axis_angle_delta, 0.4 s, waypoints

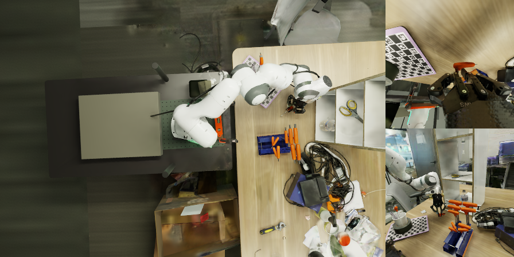R 566 95 73, -35 -36 -86, 64 -77 6, 13. Camera 44 -2 1996, -4 -1 -100, 100 -1 -4

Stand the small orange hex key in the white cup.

position: -0.2 0.7 0.7; rotation: 0.54 -0.74 0.41 5.9; gripper: 0.0
